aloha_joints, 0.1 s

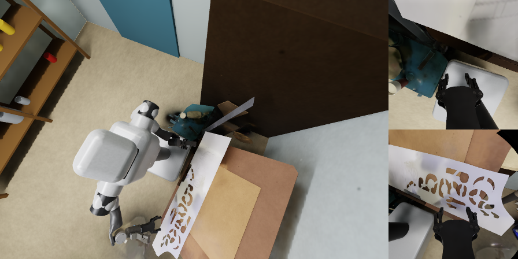R joints -30 8 51 -97 -6 7 71, 248 -434 351, 74 30 -60, 36 -93 -2, 72. L joints 33 -4 11 -91 -24 31 32, 195 175 135, 32 13 -94, 31 -95 -2, 53. Camera 295 114 1492, -7 16 -99, 92 38 0
[0.569, -0.067, 0.191, -1.585, -0.415, 0.538, 0.559, 0.73, -0.520, 0.144, 0.893, -1.701, -0.110, 0.128, 1.242, 1.00]

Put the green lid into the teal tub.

[0.545, -0.122, 0.055, -1.551, -0.664, 0.461, 0.678, 0.74, -0.520, 0.144, 0.893, -1.701, -0.110, 0.128, 1.242, 1.00]
